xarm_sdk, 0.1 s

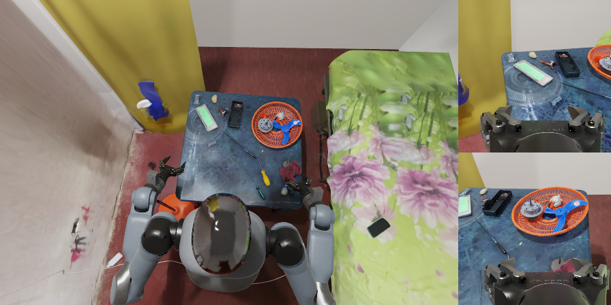R 329 -339 208, 74 23 -63, 23 -97 -9, 90. L 357 276 229, 78 -25 -57, -26 -96 7, 90. Camera 29 -10 1380, 32 2 -95, 8 -100 1
right.set_servo_cartesian([329.3, -338.6, 207.6, -171.6, -50.1, 6.8])
right.set_gripper_position(743)
left.set_servo_cartesian([357.0, 276.0, 229.2, 173.0, -55.1, -9.3])
left.set_gripper_position(742)

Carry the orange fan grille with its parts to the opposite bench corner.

right.set_servo_cartesian([347.5, -347.7, 205.4, -170.0, -49.4, 5.1])
right.set_gripper_position(723)
left.set_servo_cartesian([370.0, 255.0, 218.1, 171.1, -53.0, -8.5])
left.set_gripper_position(718)
